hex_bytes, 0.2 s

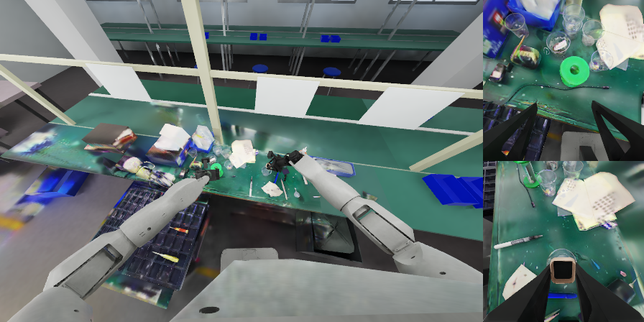R 184 785 489, -59 77 24, 37 -1 93, 37. L -205 756 411, -5 82 56, 100 -1 9, 89. Base. Camera 896, -1 83 56, 100 1 0

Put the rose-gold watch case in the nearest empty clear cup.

7C07F38708038127FAB8398F8CF8EE7C985885A015800800800
